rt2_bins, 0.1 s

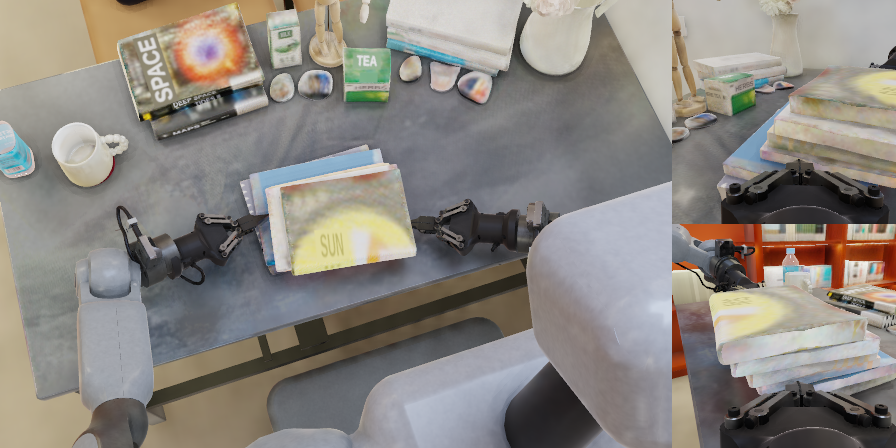R 386 -55 51, 45 84 -31, 88 -47 0, 0. L 471 169 54, 21 -93 -31, -97 -22 0, 0. Camera -8 200 1397, 30 -10 -95, -31 -95 0

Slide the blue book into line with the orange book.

0 128 127 128 128 128 128 255 128 129 128 128 128 128 255
